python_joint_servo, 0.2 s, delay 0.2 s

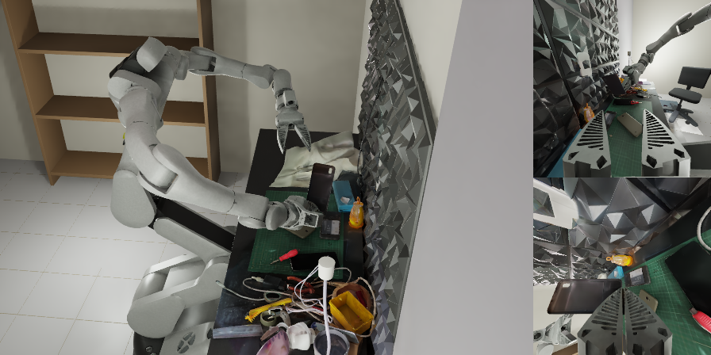R joints 39 -73 -145 -105 148 -24 13, 529 -119 135, 41 75 -52, -13 -51 -85, 0. L joints 81 73 0 -107 -54 6 -59, 448 136 216, 24 -91 -34, -97 -26 0, 85. Camera 525 -1549 1244, -9 82 -56, 99 11 0
right.servo_j([0.689, -1.277, -2.529, -1.824, 2.587, -0.411, 0.224])
right.gripper.move(0.000)
left.servo_j([1.407, 1.270, -0.003, -1.869, -0.934, 0.096, -1.031])
left.gripper.move(0.085)

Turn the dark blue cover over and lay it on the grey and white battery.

right.servo_j([0.497, -1.222, -2.504, -1.730, 2.633, -0.487, 0.575])
left.servo_j([1.304, 1.069, 0.123, -1.823, -0.950, 0.100, -1.040])
left.gripper.move(0.086)
